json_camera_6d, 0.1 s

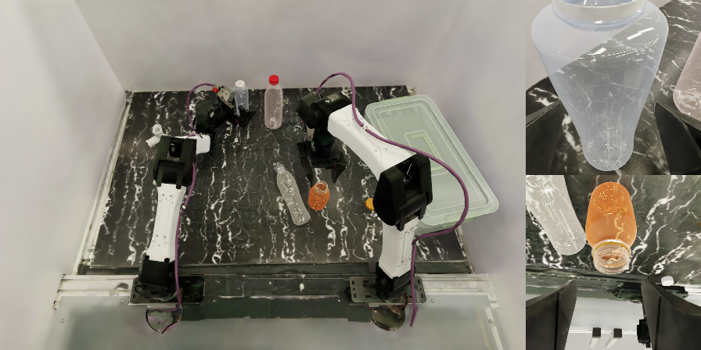R 168 10 911, 3 53 84, 98 -18 8, 63. L -66 -261 1191, 72 -61 31, 69 62 -38, 86. Camera 944, -2 -50 -86
{"right": {"position": [0.168, 0.010, 0.911], "rotation": [-0.197, -0.826, 0.529, 0.980, -0.183, 0.079], "gripper": 0.063}, "left": {"position": [-0.066, -0.261, 1.191], "rotation": [-0.039, -0.491, -0.870, 0.688, 0.618, -0.380], "gripper": 0.086}}

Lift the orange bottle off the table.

{"right": {"position": [0.169, 0.007, 0.911], "rotation": [-0.196, -0.835, 0.513, 0.980, -0.185, 0.074], "gripper": 0.064}, "left": {"position": [-0.068, -0.261, 1.194], "rotation": [-0.035, -0.499, -0.866, 0.695, 0.610, -0.380], "gripper": 0.086}}
